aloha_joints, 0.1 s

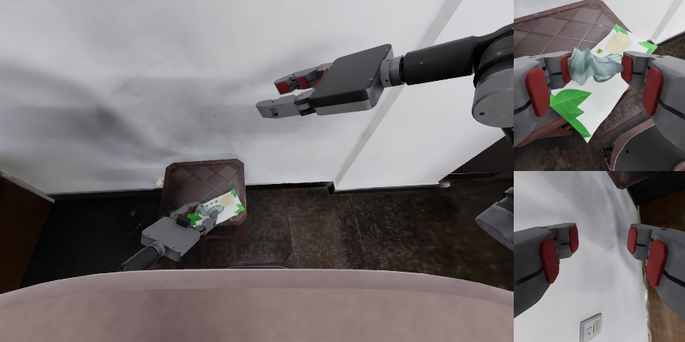R joints -50 81 -138 110 38 -72 6, 534 -36 532, 40 70 -60, -85 52 5, 75. L joints -65 -110 99 -62 48 -5 -17, 406 200 68, 68 -33 -66, -43 -90 0, 65. Torso joints 103. Base. Camera 80 1 976, 48 0 -87, 0 -100 0
[-1.141, -1.914, 1.720, -1.082, 0.833, -0.093, -0.295, 0.61, -0.880, 1.414, -2.411, 1.917, 0.667, -1.253, 0.106, 0.70, 0.103, 0.000, 0.000, 0.000]

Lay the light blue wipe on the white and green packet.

[-1.150, -1.918, 1.710, -1.067, 0.831, -0.101, -0.287, 0.61, -0.880, 1.414, -2.411, 1.917, 0.667, -1.253, 0.106, 0.70, 0.103, 0.000, 0.000, 0.000]
